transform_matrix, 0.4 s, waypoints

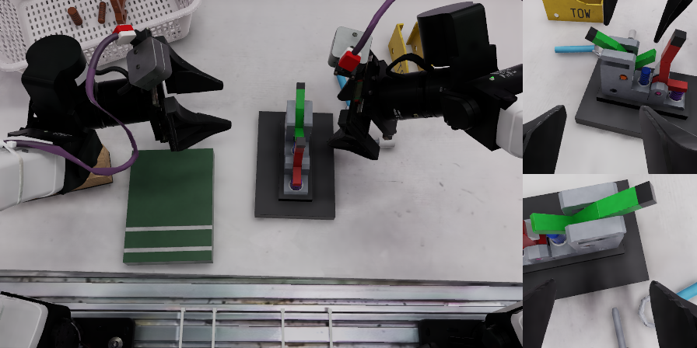R 308 -88 107, 22 79 -58, 97 -24 4, 74. L 308 81 150, 21 -97 -8, -98 -21 1, 60. Camera -3 17 690, 36 1 -93, 1 -100 -1
right matrix: 0.109 0.970 0.216 0.308 0.569 -0.239 0.787 -0.088 0.815 0.037 -0.578 0.107; gripper: 0.074
left matrix: 0.024 -0.977 0.213 0.308 -0.074 -0.214 -0.974 0.081 0.997 0.008 -0.077 0.150; gripper: 0.060

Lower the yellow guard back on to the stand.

right matrix: 0.453 0.798 0.397 0.340 0.542 -0.600 0.588 -0.151 0.707 -0.051 -0.705 0.106
left matrix: 0.013 -0.976 0.216 0.308 -0.073 -0.216 -0.974 0.081 0.997 -0.003 -0.074 0.152
